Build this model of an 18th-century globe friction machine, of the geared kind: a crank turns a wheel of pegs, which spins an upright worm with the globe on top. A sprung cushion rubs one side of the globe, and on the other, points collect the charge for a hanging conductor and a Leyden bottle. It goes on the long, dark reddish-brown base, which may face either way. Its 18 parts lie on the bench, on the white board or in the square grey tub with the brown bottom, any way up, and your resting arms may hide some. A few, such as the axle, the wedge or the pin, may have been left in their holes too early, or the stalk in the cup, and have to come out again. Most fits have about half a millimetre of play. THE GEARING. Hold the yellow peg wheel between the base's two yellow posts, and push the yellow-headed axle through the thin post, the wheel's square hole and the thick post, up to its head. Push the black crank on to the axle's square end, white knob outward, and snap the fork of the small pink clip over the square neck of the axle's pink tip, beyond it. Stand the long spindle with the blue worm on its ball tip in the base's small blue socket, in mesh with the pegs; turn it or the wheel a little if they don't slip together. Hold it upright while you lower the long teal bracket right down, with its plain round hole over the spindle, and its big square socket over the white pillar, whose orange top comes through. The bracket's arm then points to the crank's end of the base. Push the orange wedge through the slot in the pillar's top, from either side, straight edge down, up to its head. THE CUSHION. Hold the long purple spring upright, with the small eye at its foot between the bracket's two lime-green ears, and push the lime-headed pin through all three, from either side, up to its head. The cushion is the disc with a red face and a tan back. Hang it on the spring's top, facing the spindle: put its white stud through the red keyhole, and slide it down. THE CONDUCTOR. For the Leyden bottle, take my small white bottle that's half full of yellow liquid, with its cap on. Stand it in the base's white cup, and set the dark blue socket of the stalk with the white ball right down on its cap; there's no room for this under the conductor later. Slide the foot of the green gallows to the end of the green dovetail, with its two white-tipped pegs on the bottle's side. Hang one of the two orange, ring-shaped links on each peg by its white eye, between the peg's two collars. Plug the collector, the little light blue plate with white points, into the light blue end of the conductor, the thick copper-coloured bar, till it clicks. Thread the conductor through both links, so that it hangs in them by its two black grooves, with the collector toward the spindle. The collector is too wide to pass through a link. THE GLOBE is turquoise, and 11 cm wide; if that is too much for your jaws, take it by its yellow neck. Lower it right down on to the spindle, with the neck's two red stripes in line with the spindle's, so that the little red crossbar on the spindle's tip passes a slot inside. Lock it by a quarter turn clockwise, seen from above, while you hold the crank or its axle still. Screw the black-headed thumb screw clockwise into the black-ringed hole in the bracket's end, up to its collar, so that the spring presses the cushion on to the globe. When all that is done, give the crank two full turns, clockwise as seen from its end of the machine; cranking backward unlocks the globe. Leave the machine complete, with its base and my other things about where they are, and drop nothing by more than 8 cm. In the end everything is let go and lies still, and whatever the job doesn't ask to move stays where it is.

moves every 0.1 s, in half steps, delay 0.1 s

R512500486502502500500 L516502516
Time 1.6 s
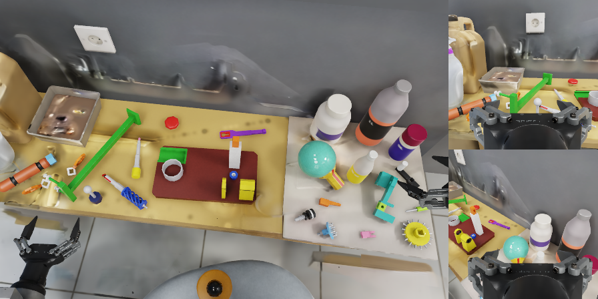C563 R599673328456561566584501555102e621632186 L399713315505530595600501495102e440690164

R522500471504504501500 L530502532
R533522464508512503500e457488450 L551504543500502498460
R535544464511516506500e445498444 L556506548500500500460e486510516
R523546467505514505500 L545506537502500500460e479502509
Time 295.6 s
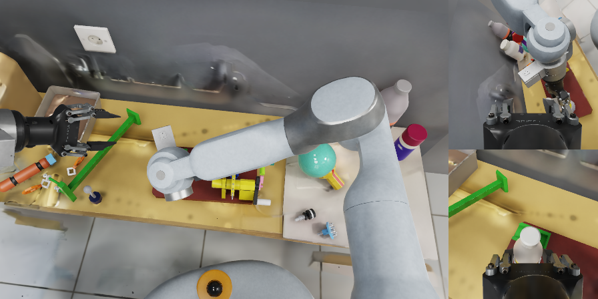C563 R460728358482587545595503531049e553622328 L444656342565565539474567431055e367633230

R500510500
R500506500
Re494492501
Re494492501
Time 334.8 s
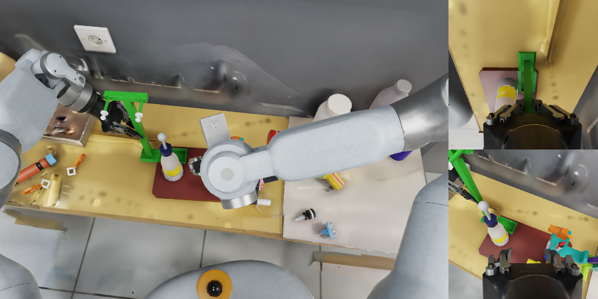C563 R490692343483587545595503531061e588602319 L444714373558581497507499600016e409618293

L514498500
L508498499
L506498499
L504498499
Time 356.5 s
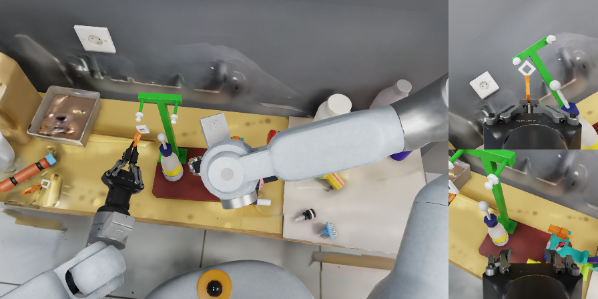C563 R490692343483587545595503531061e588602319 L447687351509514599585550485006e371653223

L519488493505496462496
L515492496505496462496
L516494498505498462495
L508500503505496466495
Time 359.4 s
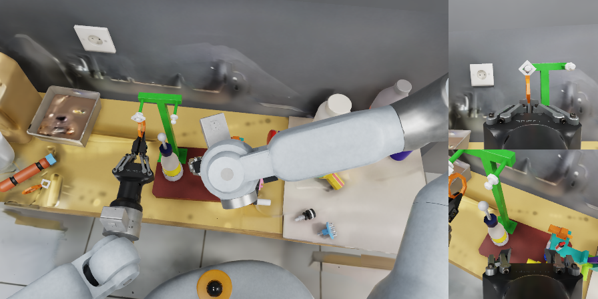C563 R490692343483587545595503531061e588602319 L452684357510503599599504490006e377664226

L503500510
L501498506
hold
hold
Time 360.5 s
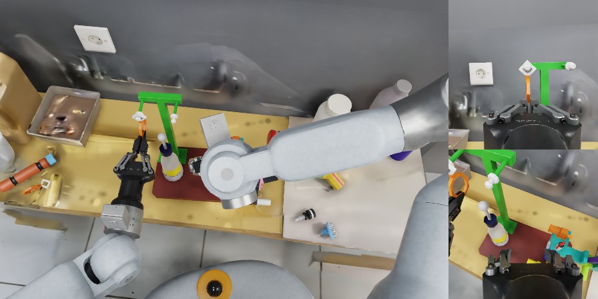C563 R490692343483587545595503531061e588602319 L452685358510503599599503489006e377665226

L498504498500500500510
L500504498
L500504498
hold
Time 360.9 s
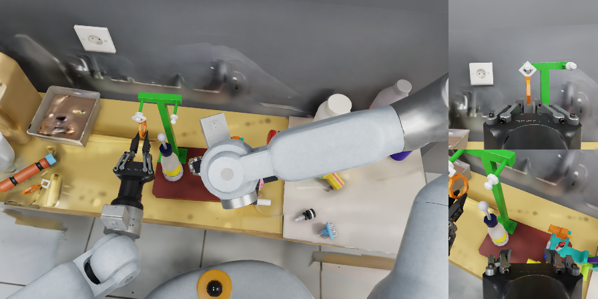C563 R490692343483587545595503531061e588602319 L452685357510503599599503490017e377665226

hold
L500500488
L499500480
L499500464
L498498453
L496504459496500501500
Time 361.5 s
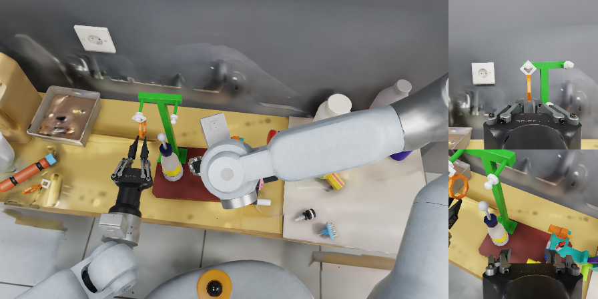C563 R490692343483587545595503531061e588602319 L451685352510503599599503490017e376663223

L494508469494502503500
L488514486485506508500
L484520500478510513500
L471514518477510517506
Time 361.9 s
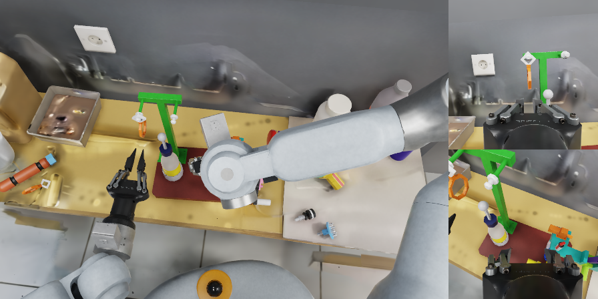C563 R490692343483587545595503531061e588602319 L449690347513513598599507486017e373657219

L464520529475510519506
L454524538477510519500
L448526543479510517500e496484501
L455518534486506512500e498496502
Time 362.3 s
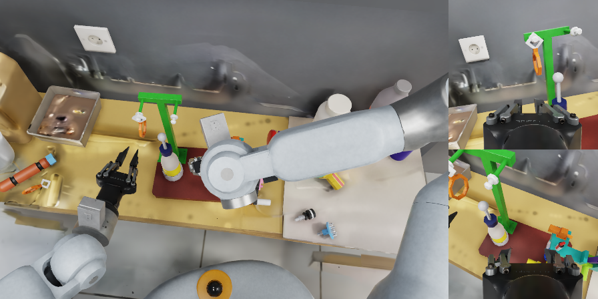C563 R490692343483587545595503531061e588602319 L443697352519534592595515475022e370649218

L451518534488504512500
L451530534484506514500
L444526541486506514500
L446526539486506514500
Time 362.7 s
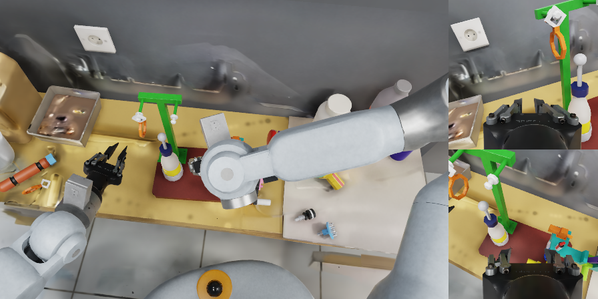C563 R490692343483587545595503531061e588602319 L433703357520547586592521467022e369648220

L440528536484506514500
L441530534484506514500
L435530529484506516500
L438530526484506516500
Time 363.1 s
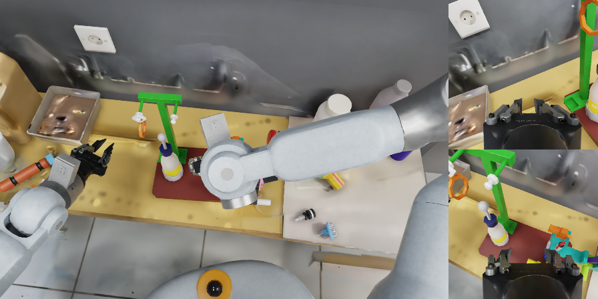C563 R490692343483587545595503531061e588602319 L422710363519559578587526459022e369647225

L434528525486506514500
L435526517484506514500
L428526510484506516500
L432522509486506516500
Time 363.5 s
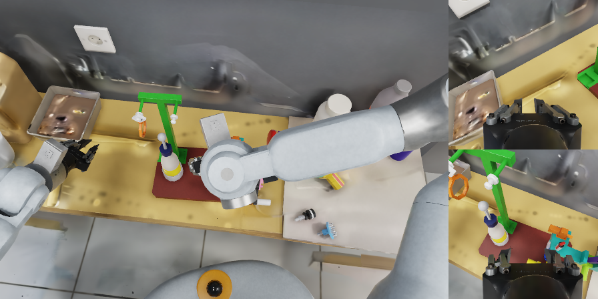C563 R490692343483587545595503531061e588602319 L409717366516570569581530450022e369645230

L430522498484506516500
L432518493484506516500
L429516490484506516500
L436514481484506516500
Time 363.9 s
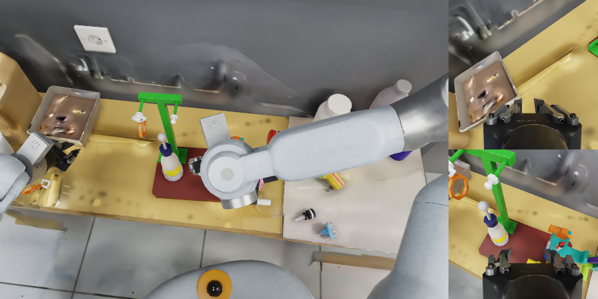C563 R490692343483587545595503531061e588602319 L394721364510580559575533442022e369642233

L435510475486506516500
L437508471486506516500
L434506465485506518500
L441502460486506516500
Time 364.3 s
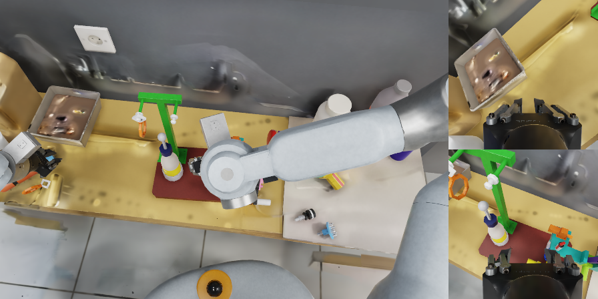C563 R490692343483587545595503531061e588602319 L381724358503587549567535434022e368638234

L444502456486504516500
L446500452485504518500
L453500449483506518500
L460498454486506516500
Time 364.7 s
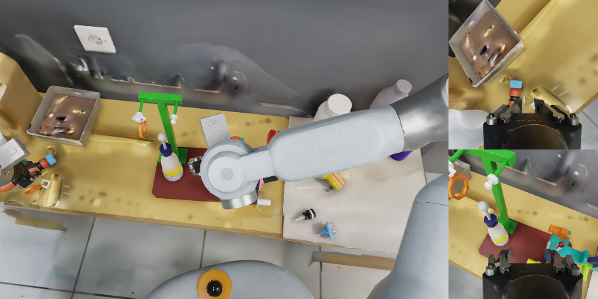C563 R490692343483587545595503531061e588602319 L369725348493592538560535428022e367634231

L479496475493504509500
L485500478493504509500
L483502475490504511500
L483502475490504511500
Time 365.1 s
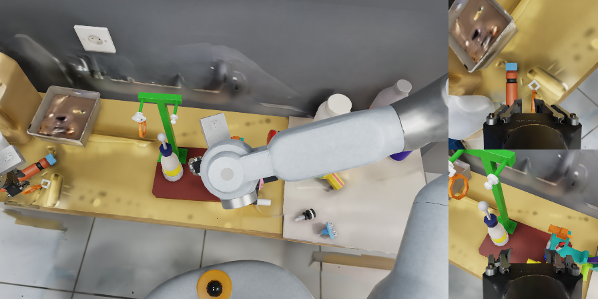C563 R490692343483587545595503531061e588602319 L363725341486594531554534423022e367632230

L487500480493504509500
L493498489495502505500
L495502493
L495506495500500502500
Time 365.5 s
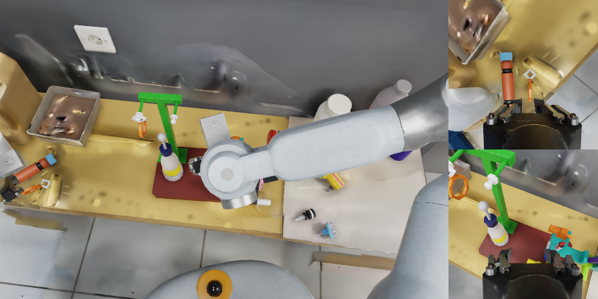C563 R490692343483587545595503531061e588602319 L361726338481594527551533421022e367631230

L493508493497500504500
L493510491
L495510493498502502500
L495508495
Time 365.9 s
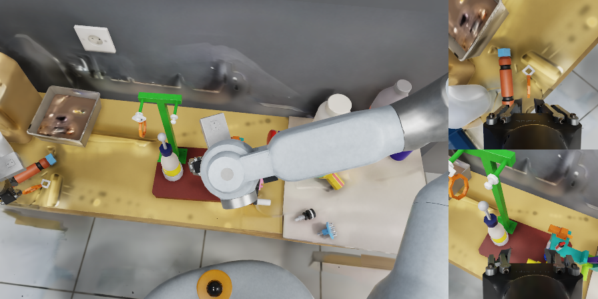C563 R490692343483587545595503531061e588602319 L359727336479594526550533420022e367631230

L496504497
hold
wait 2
L497514504
L493528507
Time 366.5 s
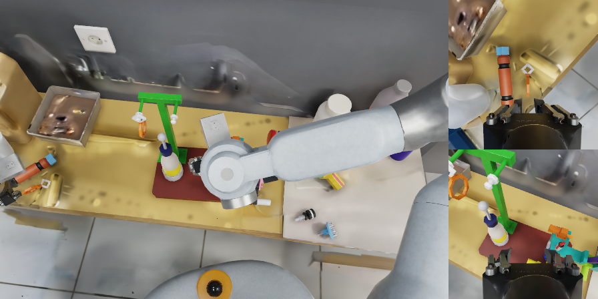C563 R490692343483587545595503531061e588602319 L358728336479594526550533420022e367631230

L497536508
L497534508500500502500
L499522506
L501520506
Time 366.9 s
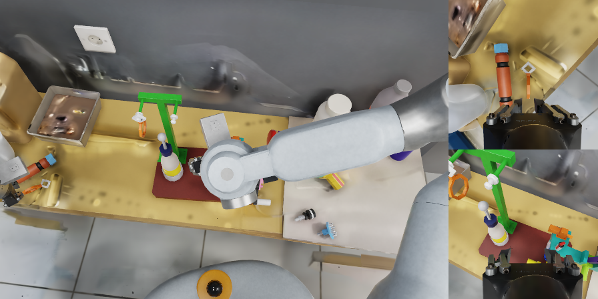C563 R490692343483587545595503531061e588602319 L357734337478594526550533420022e367633232

L499518508
L501518506
L501512504
L501510506
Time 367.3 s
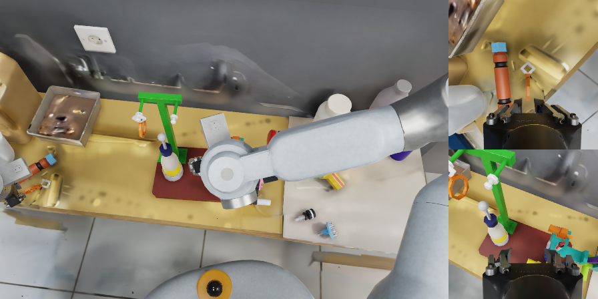C563 R490692343483587545595503531061e588602319 L356738338478594526550534420022e368635234

L501512506
L501514506
L501516506
L501512506
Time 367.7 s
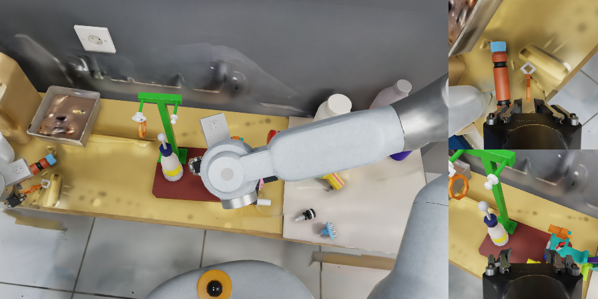C563 R490692343483587545595503531061e588602319 L355740339478594526550534420022e368636235

L504506503500500498478
L504500503500500498478
L504500503500502500488
hold
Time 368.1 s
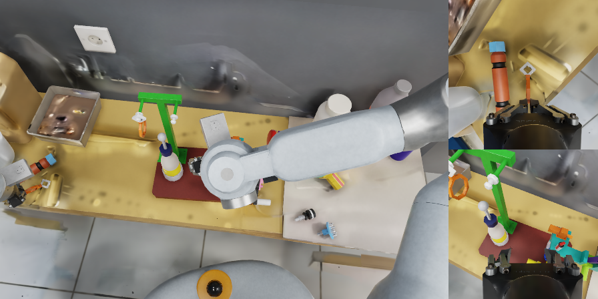C563 R490692343483587545595503531061e588602319 L355741339478594526550533420005e368636235

hold
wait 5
R505492493499496506500 L505490505505496495496
R510484487500492514500 L509480507512494489496
R528492484503490521500 L518476517518492486496
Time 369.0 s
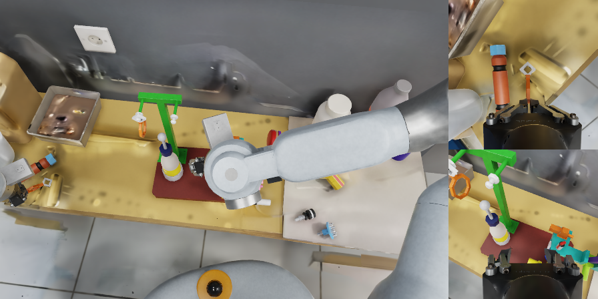C563 R490692342479587545594506533061e592603316 L357740340481594528551534421005e368636235

R545504478503488525500 L531482521521490483496
R566524475501490520500 L551490527521490483496
R573530482502492516500 L555498528518490484496
R573534482502492514500 L559502526518494486496
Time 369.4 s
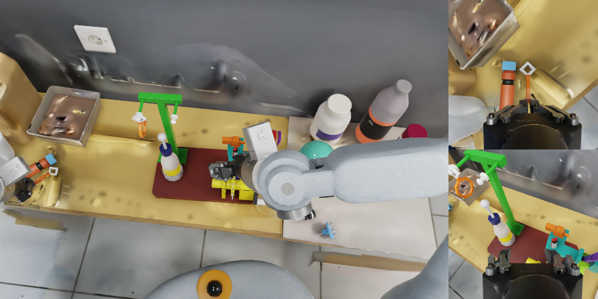C563 R498692340461580546589519542061e614609302 L365737345489591540561538430006e367637230

R574528488502494512500 L561504523518494486496
R574524488503496508500 L568504520518494486496
R574520494505496509500 L568504520516494486496
R546516492 L543504510509496491496
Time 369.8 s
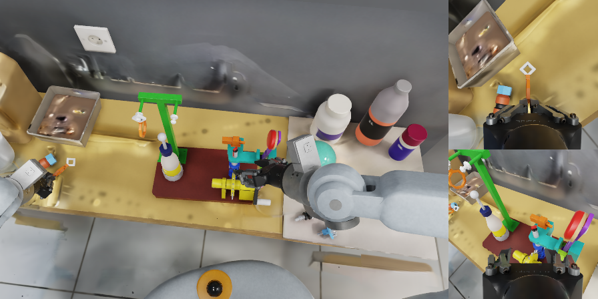C563 R512696338451574546584524549061e632616279 L378738351496585552568541439006e368640228

R549510497501500504500 L545502508511496491496
R559502500505496505500 L559498512516494490496
R576506503505498505500 L574502508516496488496
R550504503 L548500505511498491496
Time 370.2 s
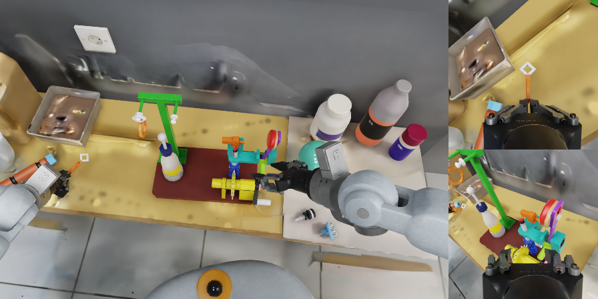C563 R523696338447570547581526553061e638621259 L389738353499580560573542446006e368643227

R552502503504502501500 L549498499511498491496
R560494502508496501500 L558490502516494488496
R576494506508498503500 L573492496516494486496
R552498507 L545496496509498493496
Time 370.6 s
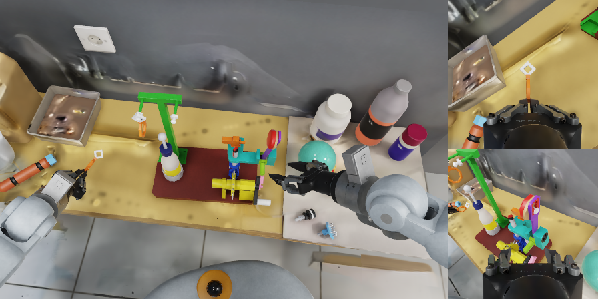C563 R533696337444567548579524557061e640624241 L400737354503573568578541452006e369646225

R552496505506500499500 L549492493511498491496
R561488500510496499500 L555480494518496488496
R578488505510500499500e490486428 L573484484516496486496
R550494505e495480463 L540490489509496493496
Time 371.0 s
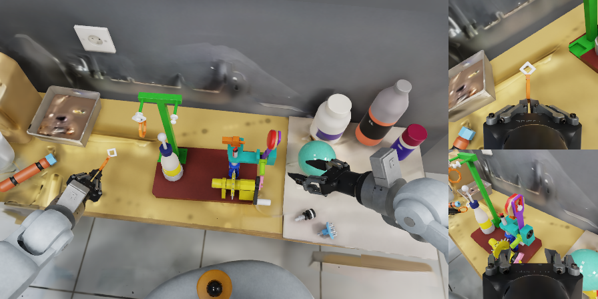C563 R544694338442564551577521561061e639626227 L412734354506565576582540459006e370649223

R552494503506500497500 L542486488509498493496
R561486500511494495500 L550472487517496490496
R580484505511498495500 L568470479518496486496
R550490505506500497500 L541486483509498491496
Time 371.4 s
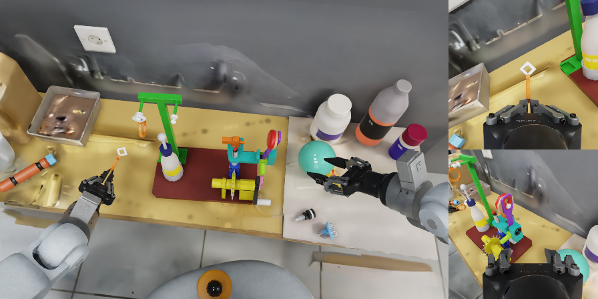C563 R555691338442562553575515564061e638623218 L422729351508556583585539465006e370651221

R546492504509500495500 L541482483509500491496
R551486499513494494500 L545468482516496490496
R568486501513496492500 L560462476518496488495e509524481
R544492504507500495500 L541480483509500491495e508520485
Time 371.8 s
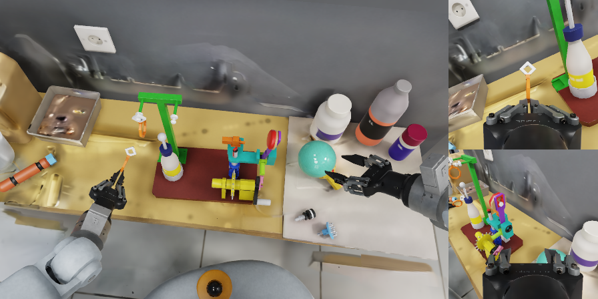C563 R565689338442560556573507568061e635623211 L431724348510546588588537471006e371653219

R534494503504502499500e491516481 L536476487509500491495
R533492498504498499500e491520479 L538458487517496490495
R542492502505500497500 L557454480518496486495
R528494504 L537478483509498491495
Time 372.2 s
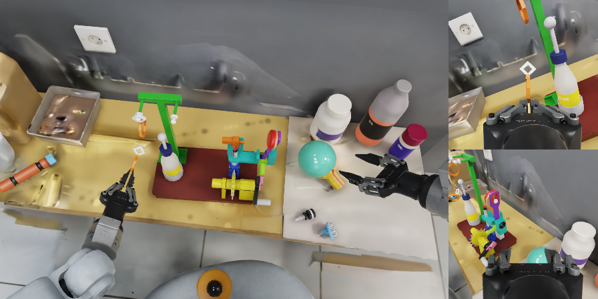C563 R572687338443559557572503569061e634625207 L440716346511536593591533476006e372656217

R512496504 L534474487511500491495
L538460487517498490495
L555454483518498486495
L534474489509498491495
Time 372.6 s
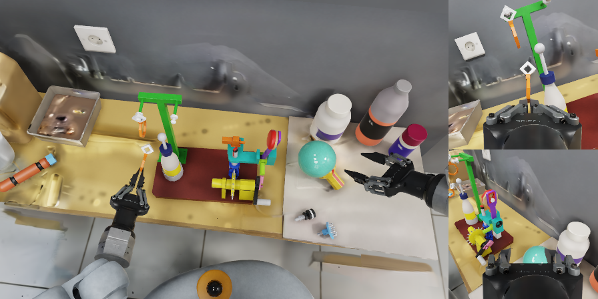C563 R574687338444559558573502569061e633625206 L448708344512524596594529481006e374660217

L531472492512500489495
Re497510495 L537456495520498489495
Re497510495 L546456492518498486495e525544497
L545456498520498485495e531548498
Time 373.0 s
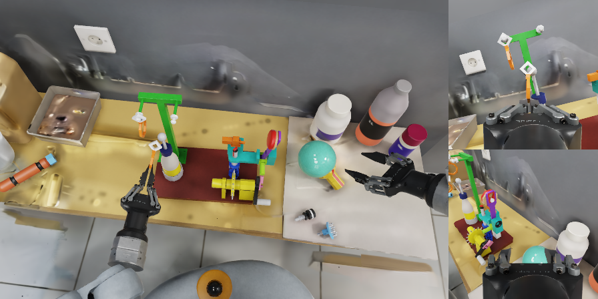C563 R574687338444559558573502569061e633626206 L456700342513511599596524485006e377666218

L540448505525498483495
L529466506518498486495
L523474511516498488495
L522476515518498488495
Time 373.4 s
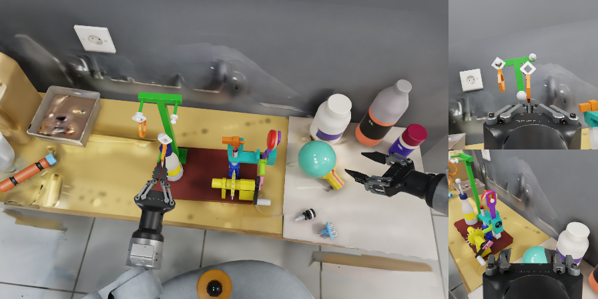C563 R574687338444559558573502569061e633626206 L465690343513494599598515488006e383675219

L520480515516498488495
L511492510509498493495
L507496511509498493495
L506496513513500492495
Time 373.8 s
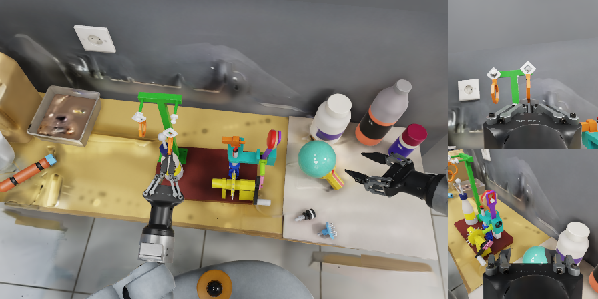C563 R574687338444559558573502569061e633626206 L469685346511483598599509490006e388681222

L506498513511500493495
L504502513509498495495e524522501
L503498510507498495495e520520499
L499504510505498497495
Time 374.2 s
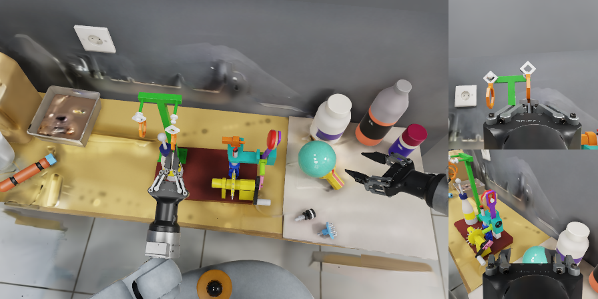C563 R574687338444559558573502569061e633626206 L471683348510474596599504490006e393685224

L497504510505498497495
L498506512505500495495
L498504512507500495495
L497502510506498499495
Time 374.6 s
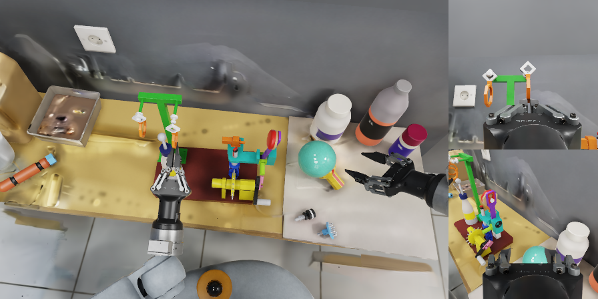C563 R574687338444559558573502569061e633626206 L472684349510470595600501490006e395687225

L495502505
L494502503
L495500503
L495500503
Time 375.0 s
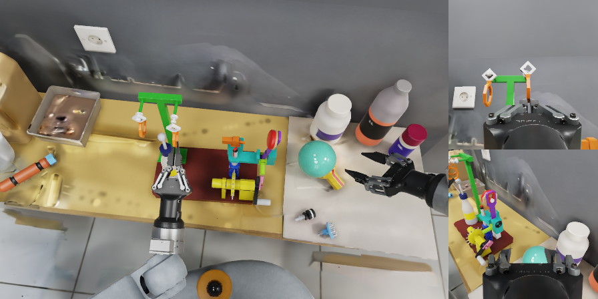C563 R574687338444559558573502569061e633626206 L472684350509468594600501491006e396688226

L496500501
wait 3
L499504506
L498508512498502500495
L501504510
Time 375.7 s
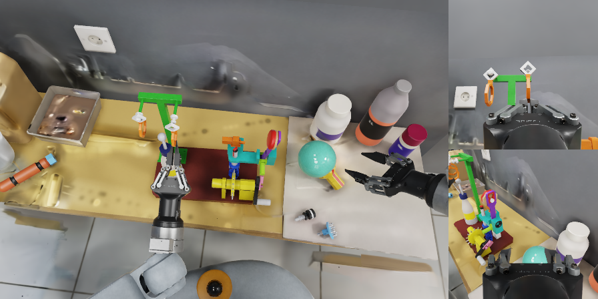C563 R574687338444559558573502569061e633626206 L472685351509469595600501491006e396688226

hold
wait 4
L500500502
L501500506
L501500510
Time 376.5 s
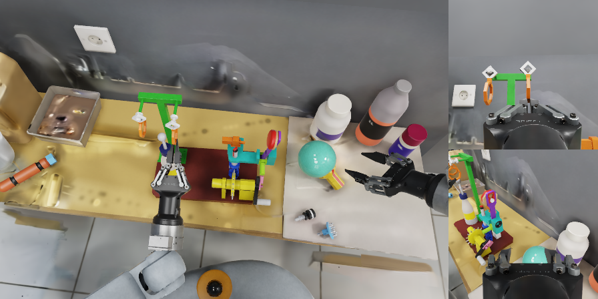C563 R574687338444559558573502569061e633626206 L472685352509469595600501490006e396688227

L503500510
L503500510
L502500512
L502500514
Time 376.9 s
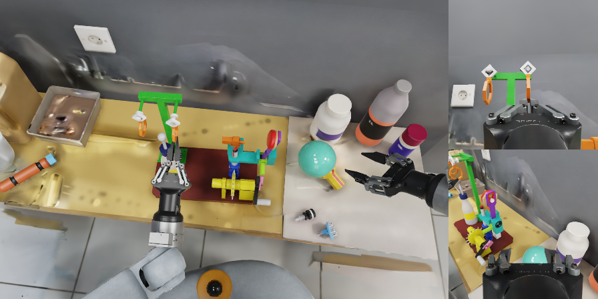C563 R574687338444559558573502569061e633626206 L472685354510469594599501490006e397688228

L502500516
L502500516
L503498508e508508497
Le507506493
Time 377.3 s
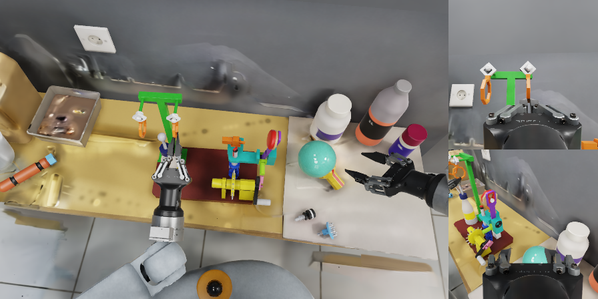C563 R574687338444559558573502569061e633626206 L472685357510469594600501490006e398689230

hold
hold
hold
hold
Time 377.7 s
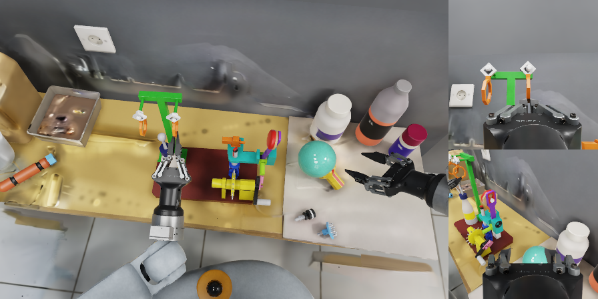C563 R574687338444559558573502569061e633626206 L472685357509469595600501490006e398690229

hold
hold
hold
hold
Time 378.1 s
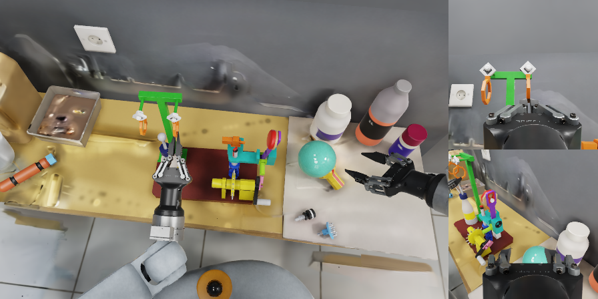C563 R574687338444559558573502569061e633626206 L472685357510469595600500490006e399690229

hold
hold
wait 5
L499504496
L499506492
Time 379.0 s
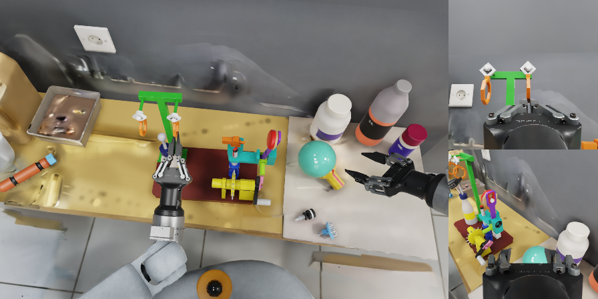C563 R574687338444559558573502569061e633626206 L472685357510469594600500490006e399690229

L499508494
L498506498
L498506500500500500514
L498504500500500500513
